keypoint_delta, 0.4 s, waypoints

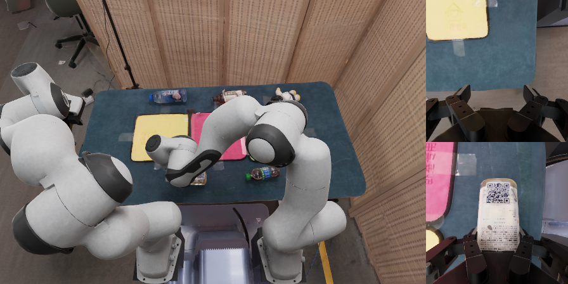R -116 1102 455, 28 96 1, 7 -2 -100, 54. L -524 849 532, -1 100 -1, -2 -1 -100, 85. Camera 1161, 0 86 50, 100 0 0

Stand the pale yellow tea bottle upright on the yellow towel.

R541438577367499454363501534 L500500500500500500500500500
